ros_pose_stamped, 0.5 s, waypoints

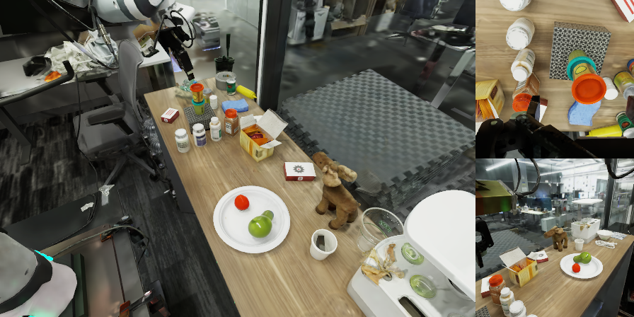R 544 421 240, 21 -1 -98, 0 100 -1, 83. Camera 342 -364 644, 31 62 -72, 89 -45 0
pose: {position: {x: 0.5440, y: 0.4214, z: 0.2402}, orientation: {x: 0.002, y: 0.995, z: -0.004, w: 0.103}}
gripper: {position: 0.0826}

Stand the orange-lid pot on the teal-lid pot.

pose: {position: {x: 0.5474, y: 0.4225, z: 0.2402}, orientation: {x: 0.002, y: 0.995, z: -0.004, w: 0.103}}
